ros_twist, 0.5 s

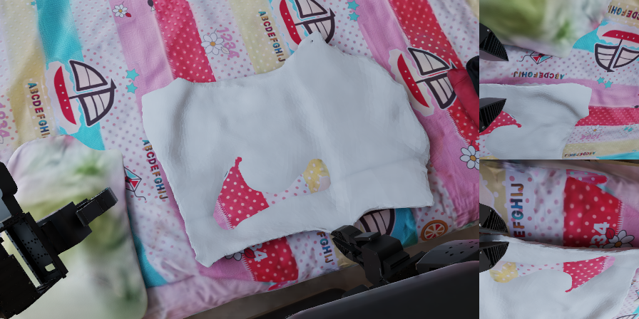R 198 -176 67, 59 25 -76, 79 -1 61, 10. L 384 229 221, 46 -37 -81, 1 -91 42, 45. Camera 160 54 929, 29 -10 -95, -34 -94 0

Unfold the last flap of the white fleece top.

right_twist: {linear: {x: -0.008, y: -0.001, z: -0.024}, angular: {x: 0.00, y: 0.18, z: -0.01}}
right_gripper: {position: 0.000}
left_twist: {linear: {x: 0.000, y: 0.000, z: 0.000}, angular: {x: 0.00, y: 0.00, z: 0.00}}
left_gripper: {position: 0.046}
